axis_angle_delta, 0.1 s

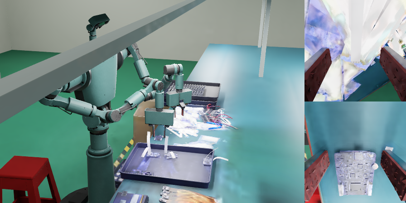R 374 2 12, 0 0 -100, 99 14 0, 53. L 421 216 56, 0 1 -100, -67 -75 -1, 47. Camera 942 -1678 852, -32 88 -34, 94 34 0

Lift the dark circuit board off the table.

right position: 0.0 0.0 0.0; rotation: 0.12 -0.17 -0.98 0.4; gripper: 1.1
left position: 0.0 0.0 0.0; gripper: 4.7
